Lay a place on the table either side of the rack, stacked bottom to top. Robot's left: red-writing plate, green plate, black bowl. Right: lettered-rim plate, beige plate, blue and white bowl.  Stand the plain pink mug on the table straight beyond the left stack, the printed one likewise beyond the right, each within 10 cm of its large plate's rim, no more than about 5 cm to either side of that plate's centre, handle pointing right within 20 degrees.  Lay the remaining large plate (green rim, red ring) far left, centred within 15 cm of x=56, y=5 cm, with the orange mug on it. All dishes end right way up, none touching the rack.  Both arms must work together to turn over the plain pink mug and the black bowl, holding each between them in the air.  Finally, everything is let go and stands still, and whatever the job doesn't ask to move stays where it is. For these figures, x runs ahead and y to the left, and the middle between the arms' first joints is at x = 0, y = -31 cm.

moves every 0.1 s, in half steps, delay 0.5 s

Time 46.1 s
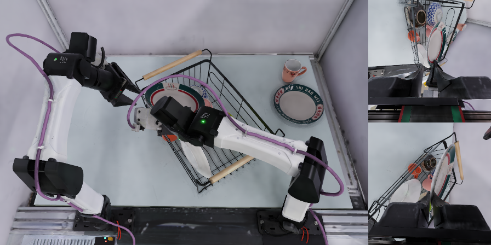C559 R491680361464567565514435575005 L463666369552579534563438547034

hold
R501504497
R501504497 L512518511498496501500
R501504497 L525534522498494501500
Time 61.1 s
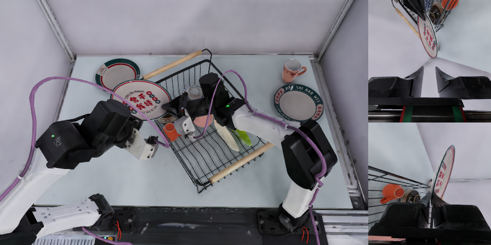C559 R479687372404528496473410534006 L453659349517569570458570442033

R503492501 L500502500
R503498501
R506500501
R504498502
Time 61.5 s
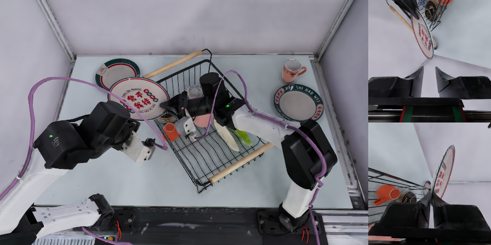C559 R478683372403523494476407528006 L450660348514571569456567440033

R504496502
R503496501
R503496501
R503498501
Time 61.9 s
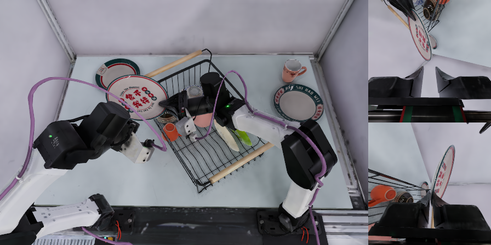C559 R478683371403522493477406526006 L450660347513571569455566440033

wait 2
R502504503
R502506503
R501506502
R500504500
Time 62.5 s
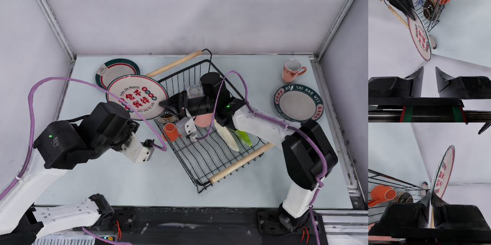C559 R478682371403521493478406525006 L450660347513571569455566440033

hold
hold
hold
hold
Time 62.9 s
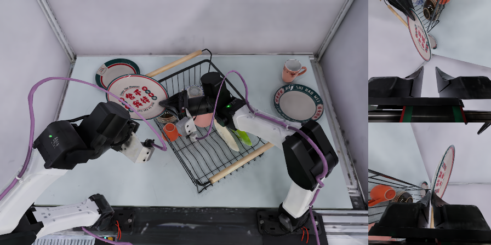C559 R478682371403522494477406525006 L450660347513571569456566440033

hold
L515512521504502491500
L531524542508504483500
L532546555508504483500
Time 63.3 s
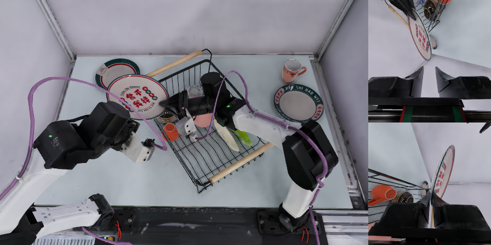C559 R478682371403522494477406526006 L450660348514571569456567440033

L527558559508504486500
L522550550505506490500
L516540542504506495500
L512526530502506499500
L508524521
L506522513498506504500
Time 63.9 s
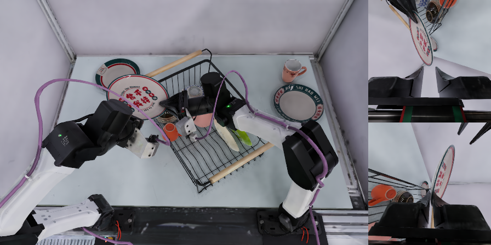C559 R478682371403522494477406526006 L453668355516570570462570440033

L504518507498504504500
L502512503
L501510502
L500510500
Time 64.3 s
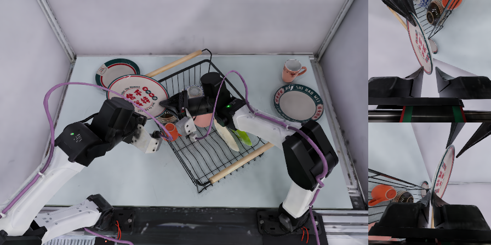C559 R478682371403522494477406526006 L454671359517568571463571441033

L500510500
L500510500498504501467
L500508500498502501467
L498504501498502501478
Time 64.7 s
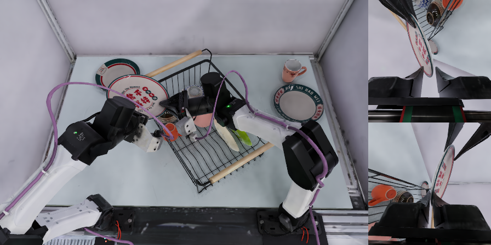C559 R478682371403522494477406526006 L454673360517568571462571441033

L504494502
L502494503
L501494502
L501494502
L501494502
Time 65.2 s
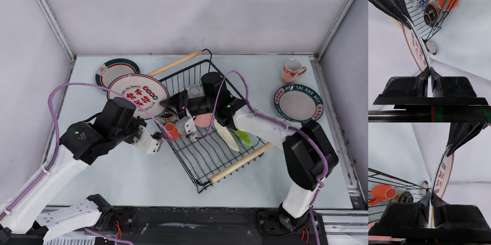C559 R479682372403522495477406526006 L454675359517570569460569440005

L501494502
L501494502
L501494502
L501494502
L501494502
L501494502
L501494502
L501494502
L501494502
L501494502
L501494502
R499500498498498501529 L501494502
R499500498498498501529 L501494502
R500500500497498499526 L501494502
R501506506 L498496501
R504508510498506497500 L496496500
R504508510498506497500 L496496500
R504508510498506497500 L497496499
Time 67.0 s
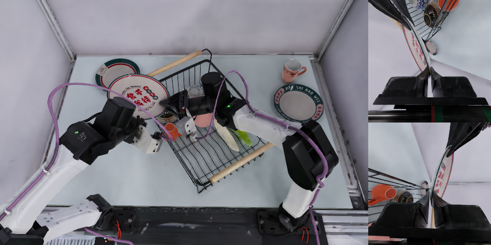C559 R478682371403521493478406525032 L455675359519570569460569440005

R525506503495504496500 L497496499
R549506495494502494500 L497496499
R587500496488506491500 L494496501503496501496
R616500497484508489500 L491496501503494501496
R620518503461524482500 L471488487511484498496
R608538503442538475500 L451480474519472493496
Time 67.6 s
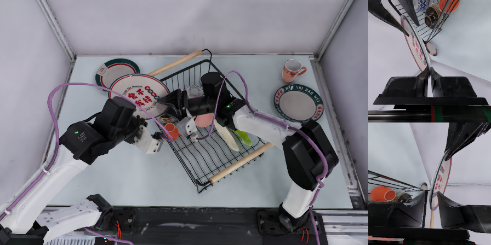C559 R478681370403521492478406525034 L455675360519570569460569440005

R589558496424546472500 L417494457528450485496
R585568497415554470500 L390520448530434479496
R586568498413560469500 L384574461522420479496
R589562503414564468500 L389608480516412481496
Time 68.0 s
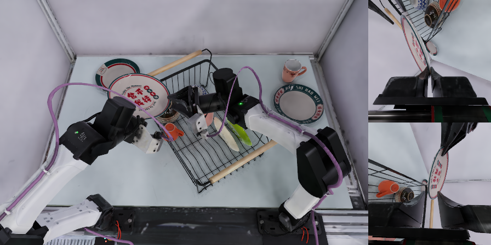C559 R491675372403522498478407530034 L454674360517569570461570440005

R589552503417564469500 L405636498512410481496
R588542502421566471500 L415650508510410482496
R591542498421566471500 L420654512513410480496
R592542492421568471500 L426654513519410481496
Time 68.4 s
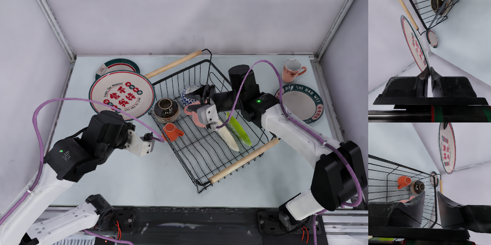C559 R502678370406534509478424561034 L441673353506556582483582445005

R591542488422568473500 L437650516518414484496
R591546488422568473500 L446644515516418488496
R590554486419568472500 L459612509511436495496
R588558486418568473500 L467588499506452501496
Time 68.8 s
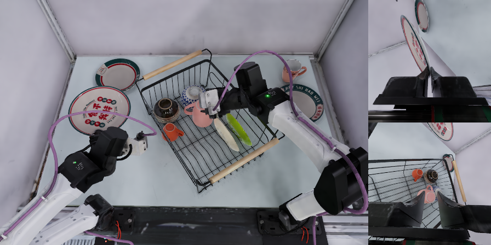C559 R513681371416550520492453588034 L428694352477555580511583446005

R587558484418568473500 L473546491507470503496
R586556479419568472500 L474520485506478506496
R584552476420568474500 L473508479502486511496
R581550475422568473500 L473506475498488513496
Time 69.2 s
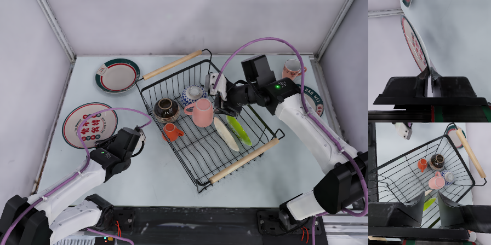C559 R524681369428564526518481597034 L421719356451558565534581453005

R577552476423564475500 L473506475495490515496
R572554479426562475500 L471508473493490516496
R558552487438550480500 L474508474492492514496
R545548493450540484500 L478508476491494512496
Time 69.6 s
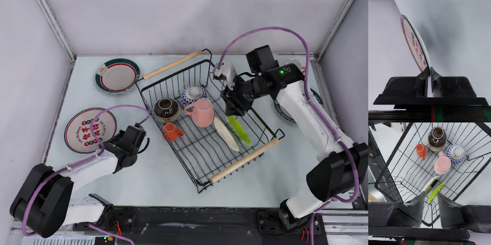C559 R534684369442579522546510588034 L421724358448558563542581460005

R529536494467524488500 L484506482492498510496
R519526493479514492500 L490504487494500506496
R515520493487508494500 L496502493
R514518496490504495500
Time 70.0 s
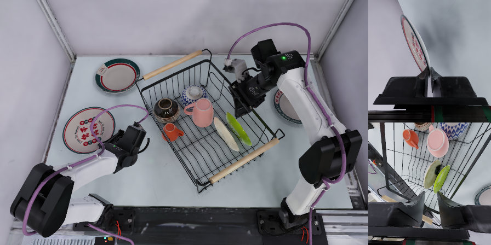C559 R543689368455589511571528565034 L420723357445556562541583462005

R514518496490504495500
R514518496490502495500
R512518497491502496500 L502498503
R509516499493502497500 L502498503
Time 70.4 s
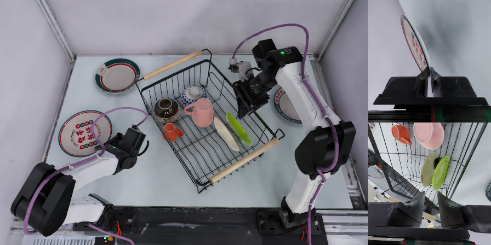C559 R545691368458590507577532555034 L418724355442555560539583461005

R504510500 L502498503
R502504499
R501504497
hold
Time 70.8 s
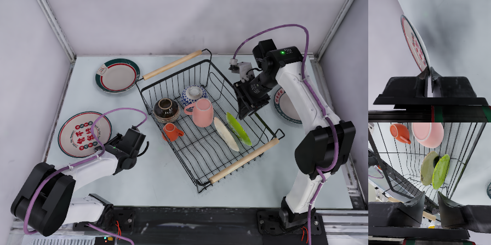C559 R546692368459591505578532553034 L418725354442555559538583460005

R499504498
hold
hold
hold
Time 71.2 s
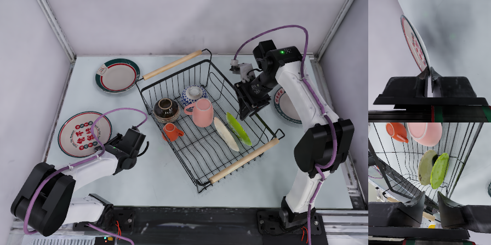C559 R547692368460592504579532552034 L417724354442555559538583459005

hold
hold
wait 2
R489520509504500502500 L504520510503500498496
R477540516509502504500 L506540517505500497496
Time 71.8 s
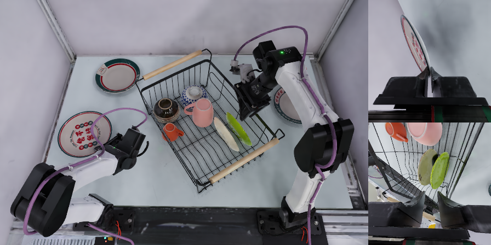C559 R547693368460592503579532552034 L417724355442555559538583460005

R471558513509502504500 L506554513
R465556512510504505500 L500560504497500502496
R465538508512502504500 L500548500
R468524506512500504500 L501538502
R477508505512500504500 L501534497498500501496
R480500503511500503500 L497532492495500503496
